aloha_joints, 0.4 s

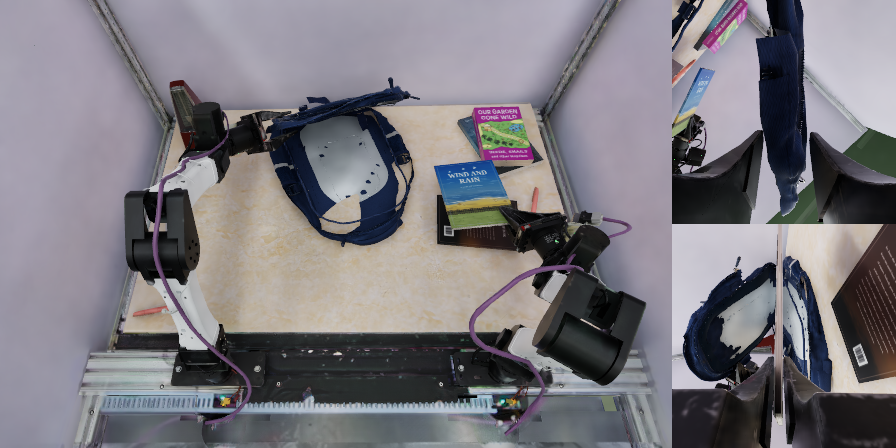R joints -34 76 15 43 -47 75, 319 -342 141, 94 24 -23, -22 -8 -97, 7. L joints 0 111 77 10 49 -113, 510 157 235, 60 -75 -27, 65 26 72, 40. Camera -151 17 956, 48 3 -88, 0 -100 -3
[-0.005, 1.940, 1.351, 0.181, 0.854, -1.973, 0.44, -0.592, 1.328, 0.264, 0.747, -0.814, 1.306, 0.08]

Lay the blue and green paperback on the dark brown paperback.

[-0.005, 1.940, 1.351, 0.181, 0.854, -1.973, 0.17, -0.685, 1.410, 0.247, 0.554, -0.792, 1.113, 0.00]
